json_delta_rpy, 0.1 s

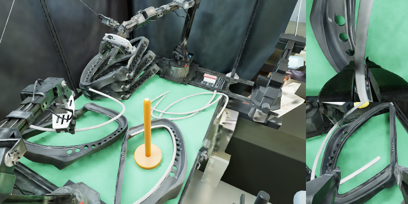R 171 -11 304, 16 90 -42, 97 -22 -11, 59. L 141 260 155, 10 3 -99, 61 -79 4, 11. Camera -335 523 723, 34 -65 -68, -89 -47 1

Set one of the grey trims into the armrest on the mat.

{"right": {"grip": 0.79}, "left": {"position": {"x": 1.8, "y": 2.0, "z": -7.0}, "rotation": {"roll": 1.0, "pitch": 0.1, "yaw": 0.4}, "grip": 0.00}}
